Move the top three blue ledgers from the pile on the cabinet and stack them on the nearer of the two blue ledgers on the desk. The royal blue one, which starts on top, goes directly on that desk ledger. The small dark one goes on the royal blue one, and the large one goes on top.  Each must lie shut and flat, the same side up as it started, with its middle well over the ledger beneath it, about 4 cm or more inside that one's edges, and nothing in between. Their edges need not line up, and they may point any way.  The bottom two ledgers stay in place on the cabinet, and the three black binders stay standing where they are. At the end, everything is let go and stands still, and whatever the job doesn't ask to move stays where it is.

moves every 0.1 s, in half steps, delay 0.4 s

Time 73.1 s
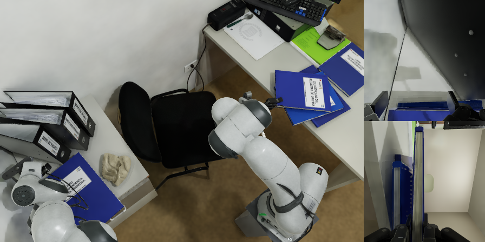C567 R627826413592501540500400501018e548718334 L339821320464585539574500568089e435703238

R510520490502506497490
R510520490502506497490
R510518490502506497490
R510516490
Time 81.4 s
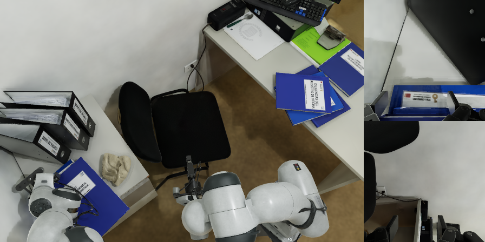C567 R508832341486502599498400502063e534712269 L343836313461582541572500570089e427708234

R422494427503466504500 L513420501494500494500
R435494436503472504500 L515430502497498494500
R436492435503472504500 L520426497498498492500
R431494430503470502500 L524424495496498491500
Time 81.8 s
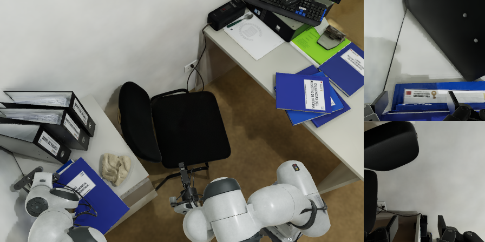C567 R499832333473502596498400501063e535712265 L344832312463584540574501567089e430704234

R426494422503466502500 L524418490494496490500
R438494434505470503500 L524428490495496493500
R438494431505470503500 L525424491495496493500
R435496427505470503500 L526424490492498493500
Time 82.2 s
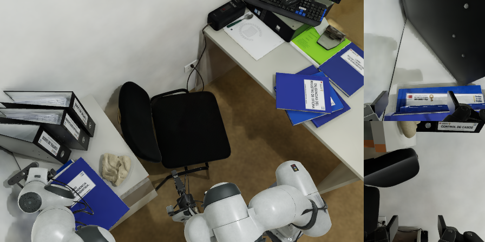C567 R491832324461502592499400502063e536712262 L344822314464585539575501566089e437699234

R428498419503466502500 L526418487490498492500
R440500430503472502500 L521430487492498493500
R439500429503472502500 L521426487492498493500
R436502426503470502500 L521426487492498493500
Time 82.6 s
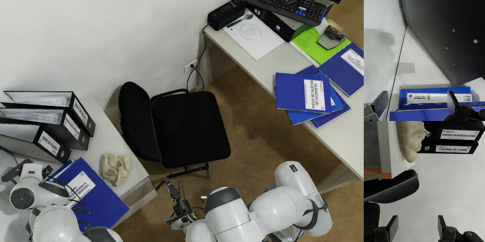C567 R482832315449502586499400502063e537712259 L345811315466586538574500567089e443693233

R428504419503466502500 L521420487490496492500
R440506430503472502500 L517430489492496493500
R439508429503472502500 L517426491492496493500
R435510427503470502500 L514422492492498493500
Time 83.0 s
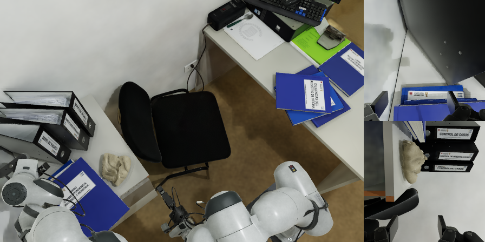C567 R474831305438502579499400502063e538712256 L347800315468588536575500567089e448688230

R427512421502466501500 L511416492491498495500
R438514434502472501500 L508428493491496495500
R436514435502472501500 L505452491493496496500
R430514432502470501500 L503476490494496499500
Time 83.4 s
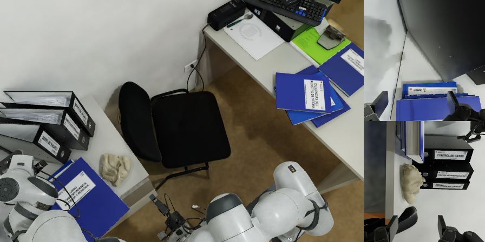C567 R465830296429501570499400501063e539712255 L349790314471590534574499567089e452684226

R426514427502468501500 L500492491494496499500
R436514439503472502500 L500498491494496499500
R442514445503476502500 L500498491494496499500
R446514449503478502500 L499496490495496502500
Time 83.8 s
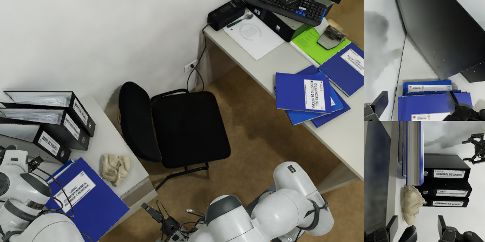C567 R457830286420501560499400501063e539713254 L351780315473591533575498566089e455682224

R451514452504478500500 L498494495
R455514457503480499500 L499494497
R461514463502482501500 L501494498
R467512468502484501500 L501496498
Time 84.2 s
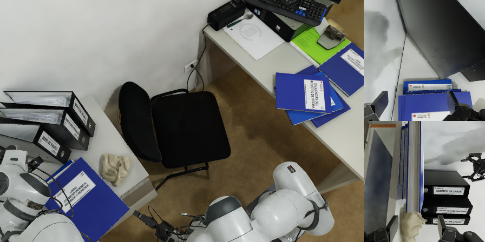C567 R449830279414501550499400501063e539714253 L351780314473591532574499567089e455681223

R471512470503486502500
R474514472503488502500
R474514472502488501500
R473514471502486501500
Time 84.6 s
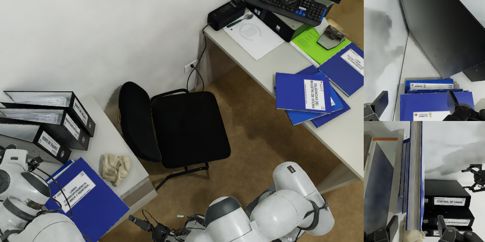C567 R443831274410502544499400501063e538714253 L351780314472591530574500568089e455681223

R475512475502488501500
R481512480503490502500
R486512483503492502500
R488514484502492501500
